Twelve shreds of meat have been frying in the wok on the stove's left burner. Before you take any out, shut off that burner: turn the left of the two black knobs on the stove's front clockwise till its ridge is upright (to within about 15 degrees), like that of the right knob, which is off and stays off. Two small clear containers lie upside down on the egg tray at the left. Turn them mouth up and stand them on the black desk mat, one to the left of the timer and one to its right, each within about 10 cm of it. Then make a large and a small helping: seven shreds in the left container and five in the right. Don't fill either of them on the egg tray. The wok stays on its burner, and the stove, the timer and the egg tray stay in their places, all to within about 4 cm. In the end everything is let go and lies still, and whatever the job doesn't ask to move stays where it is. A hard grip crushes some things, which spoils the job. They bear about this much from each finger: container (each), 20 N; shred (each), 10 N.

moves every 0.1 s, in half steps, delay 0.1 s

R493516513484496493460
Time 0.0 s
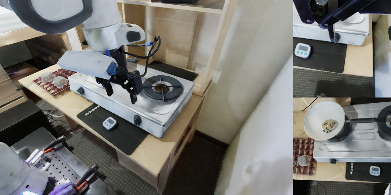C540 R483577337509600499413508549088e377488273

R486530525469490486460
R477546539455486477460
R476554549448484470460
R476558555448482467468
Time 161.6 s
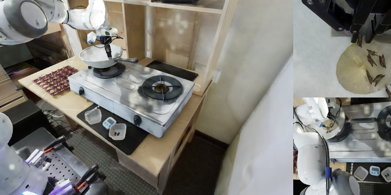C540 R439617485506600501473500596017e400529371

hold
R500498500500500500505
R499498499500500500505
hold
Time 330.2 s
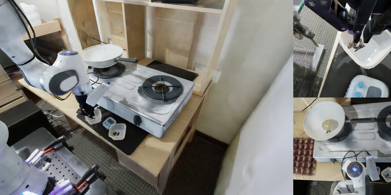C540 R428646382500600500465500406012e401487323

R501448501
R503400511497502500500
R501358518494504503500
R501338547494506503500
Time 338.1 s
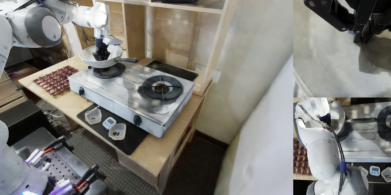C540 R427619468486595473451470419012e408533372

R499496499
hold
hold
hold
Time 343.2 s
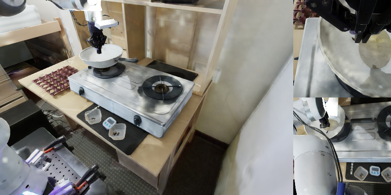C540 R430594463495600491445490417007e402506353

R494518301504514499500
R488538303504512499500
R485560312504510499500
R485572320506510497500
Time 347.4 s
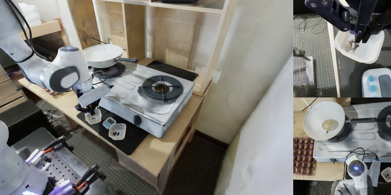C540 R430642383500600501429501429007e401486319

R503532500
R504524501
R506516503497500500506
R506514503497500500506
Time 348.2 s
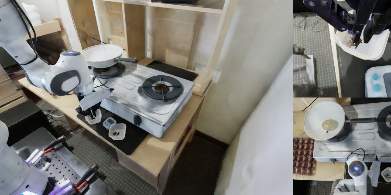C540 R431646382500600500429500429013e402487323

R499406504499502501500
R497366508497504503500
R494346534496508504500
R495342555494510506500
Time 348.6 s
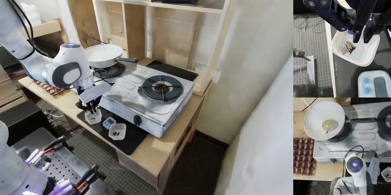C540 R431637386499600499430499429013e401486317

R495358578494510506515
R494376593491510506515
R490398606489512506513
R487412617486514508500
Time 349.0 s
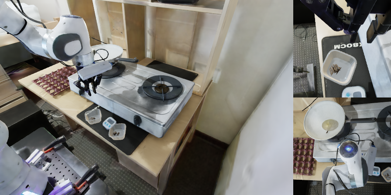C540 R432616398496600500428497431026e399484308

R487422626486514508500
R491430630484514510500
R492436634484514510500
R495438637483514508500
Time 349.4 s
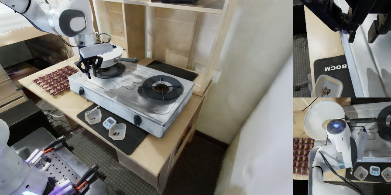C540 R430605414492600498426493433028e399485314

R492446643483514508500
R491454647483516508500
R487470651482516510500
R485484655482518510500
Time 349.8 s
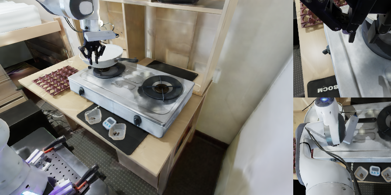C540 R429596434486599495424486437028e401490330

R484502654480518508500
R484516651480518508500
R487534631482516507500
R491546616483516506500
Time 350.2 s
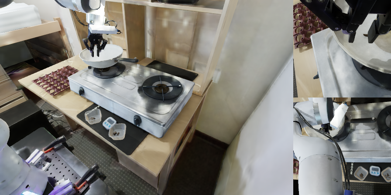C540 R425596458478597490421476443028e404505352

R497558582486514503500
R498562555487512501500
R496554530490510501500
R493542513492508500500
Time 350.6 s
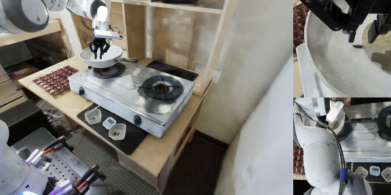C540 R423607470475596486420471447028e407521365

R492524503493508499500
R492512497494508497500
R494502497496508496500
R496496499497508494500
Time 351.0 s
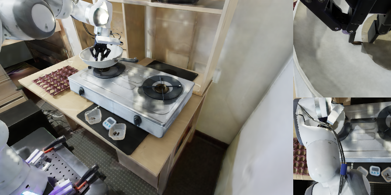C540 R422614471473595484421469448028e408526368

R496496499497508494500
R497496497497508494500
R496496496497508494500
R496498496497508494500
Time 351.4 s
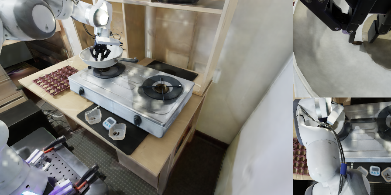C540 R422615471473595484421469448028e407526368

R496498496497508494500
R497496494497508494500
R497496494497508494500
R496494493497508494500
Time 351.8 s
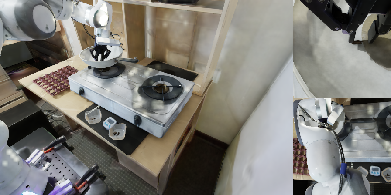C540 R422616471473595485421469448028e407526369

R496492493497508494500
R496492493497508494500
R496490493497508494500
R496490493497506494500
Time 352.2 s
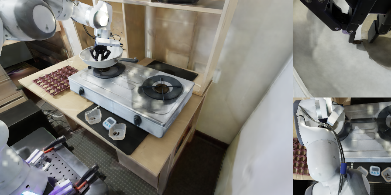C540 R421617471473595485420469449028e407526369

R497488492497504494500
R501490490
R506492492
R509496492
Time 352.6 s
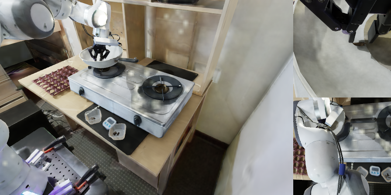C540 R420616471474595485418470451028e406525368

R509500494
R506502497
R503504500
hold
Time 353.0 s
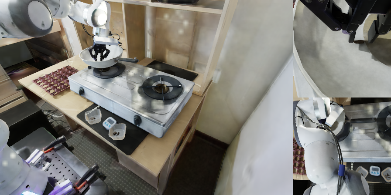C540 R421615470475595484418470452028e406524368

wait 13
R500506503
R497512503
R499512501
R496516501
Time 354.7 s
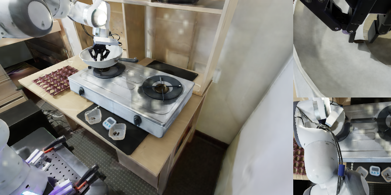C540 R421616470475596484418471451028e406524368

R494518500499502501500
R494516500
R494512500500502503495
R494506500501502501495
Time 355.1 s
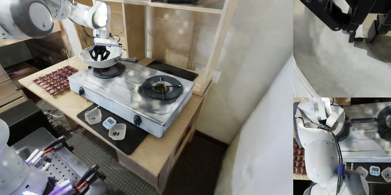C540 R421618470475596484418471452028e406525368

R493502501
R493502499
R492502497
R492502497
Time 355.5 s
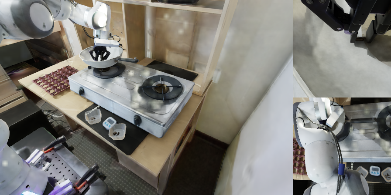C540 R421618471476596484417471452023e406525368

R492500497
R494498497
R496496499
R497494497
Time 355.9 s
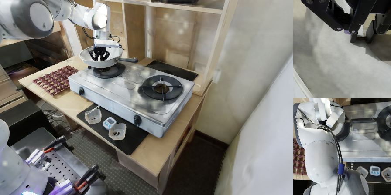C540 R421619470475596484417471452023e406525368

R496494499
R497494497
R499496499
hold
hold
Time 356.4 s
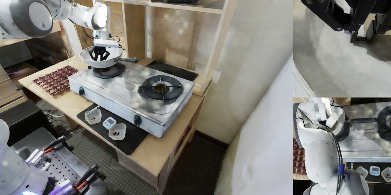C540 R420618470475596485417470452023e406525368

hold
hold
R500500500500500500494
R500500500500498500494
hold
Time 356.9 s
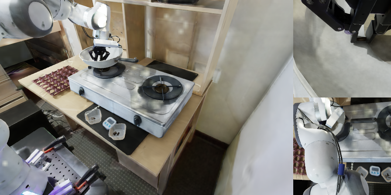C540 R420618470475595485417470452019e406525368

hold
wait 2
R500500500500498500506
R501500501500498500506
hold
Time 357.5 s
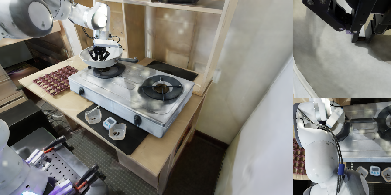C540 R420618470475595485417470452021e406525368

hold
R501500501500498500506
R501500501500498500506
hold
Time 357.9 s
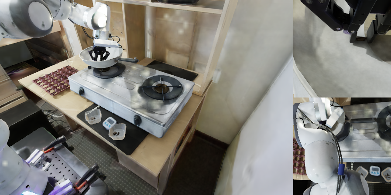C540 R420618470475595485417470452027e406525368

hold
R501500501500500500493
R501500501500500500493
R500500500500500500495
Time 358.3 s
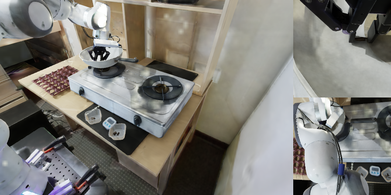C540 R420618470475595485418470452025e406525368

hold
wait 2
R500500500499500499494
R501500499499500499494
hold
